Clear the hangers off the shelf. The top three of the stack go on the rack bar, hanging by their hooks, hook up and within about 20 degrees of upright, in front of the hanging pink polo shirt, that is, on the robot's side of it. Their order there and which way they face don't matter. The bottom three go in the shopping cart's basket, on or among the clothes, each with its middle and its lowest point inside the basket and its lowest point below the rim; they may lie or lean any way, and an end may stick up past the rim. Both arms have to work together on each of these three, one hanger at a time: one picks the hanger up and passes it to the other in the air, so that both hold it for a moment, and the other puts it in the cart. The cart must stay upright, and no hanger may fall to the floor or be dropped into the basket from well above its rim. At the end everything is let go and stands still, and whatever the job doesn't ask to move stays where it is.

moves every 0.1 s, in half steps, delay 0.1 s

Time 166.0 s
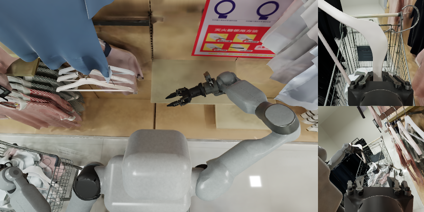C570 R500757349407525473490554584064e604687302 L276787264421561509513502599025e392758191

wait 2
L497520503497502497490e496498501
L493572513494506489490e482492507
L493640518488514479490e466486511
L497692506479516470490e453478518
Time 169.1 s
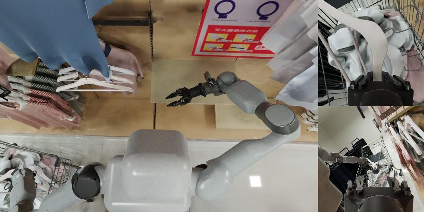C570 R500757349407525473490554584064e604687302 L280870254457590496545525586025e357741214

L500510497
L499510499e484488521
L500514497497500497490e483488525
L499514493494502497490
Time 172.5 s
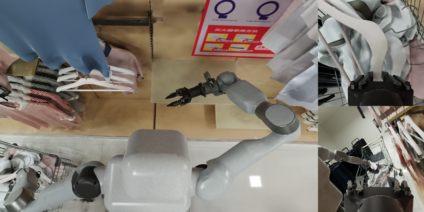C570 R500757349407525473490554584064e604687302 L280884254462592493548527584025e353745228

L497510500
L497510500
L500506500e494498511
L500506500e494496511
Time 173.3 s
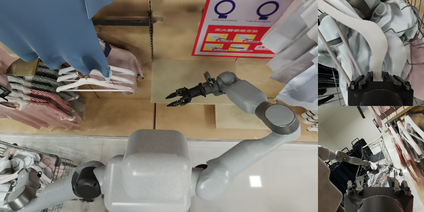C570 R500757349407525473490554584064e604687302 L280887254461592493548527584025e353747230

L500500500
hold
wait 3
L499500501500500500532
L499500501500500500532
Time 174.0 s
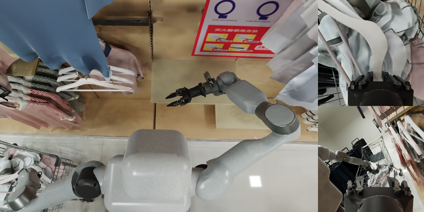C570 R500757349407525473490554584064e604687302 L280887254461592493548527584028e353747230

L500500500500500500527
L501500499500500500510
hold
hold
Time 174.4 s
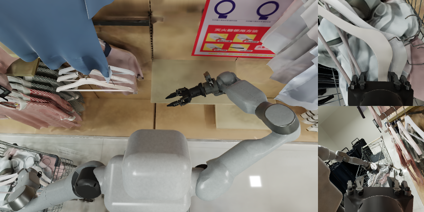C570 R500757349407525473490554584064e604687302 L280887254461592493548527584055e352746230

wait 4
L507480502
L514462503
L518440510
L525428512
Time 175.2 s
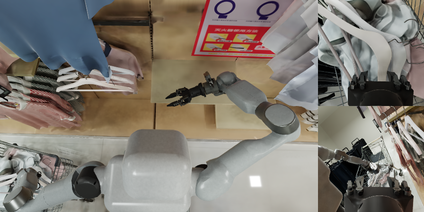C570 R500757349407525473490554584064e604687302 L282880253461592492547527584055e350737228

L527414513
L525406512
L521396516
L520390517
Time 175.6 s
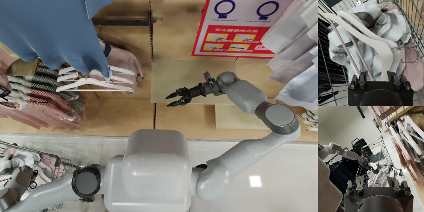C570 R500757349407525473490554584064e604687302 L286857255461592492547527584055e349717221

L518388519
L515388521
L512402521
L511414520
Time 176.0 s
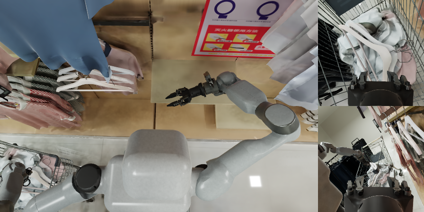C570 R500757349407525473490554584064e604687302 L289838257461592492548527584055e354709211

L507452513e519496471
L503484509e509506486
L503500506
hold
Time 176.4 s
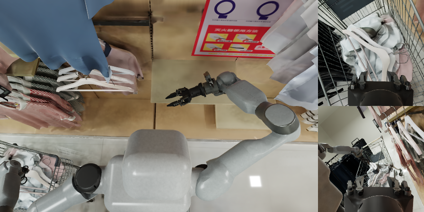C570 R500757349407525473490554584064e604687302 L290832259461592493548527584055e357707207

hold
hold
hold
hold
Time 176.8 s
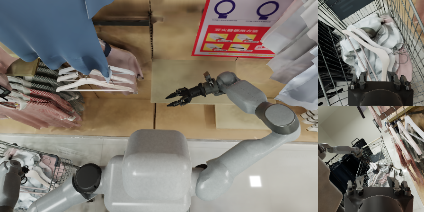C570 R500757349407525473490554584064e604687302 L290832259461592493548527584055e357707207

hold
hold
hold
hold
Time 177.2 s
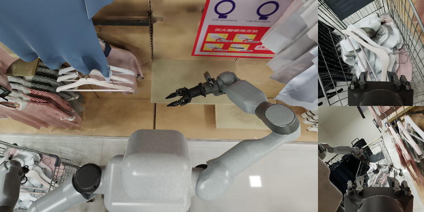C570 R500757349407525473490554584064e604687302 L290832259461592493548527584055e357708207

hold
hold
hold
hold
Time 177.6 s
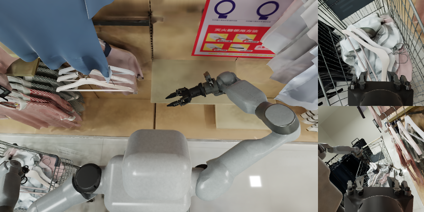C570 R500757349407525473490554584064e604687302 L290832259461592493548527584055e357708207

done
